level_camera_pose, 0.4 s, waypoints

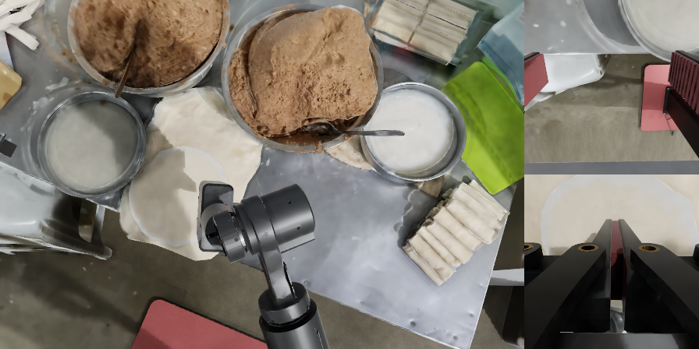R -105 875 148, -19 94 27, -7 26 -96, 0. L -465 785 236, 3 100 1, 93 -3 -38, 86. Camera 947, 0 98 22, 100 0 0
R474719287481594527493526404000 L384696309503600501593497462086

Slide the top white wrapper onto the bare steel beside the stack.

R462727292482594528492527404000
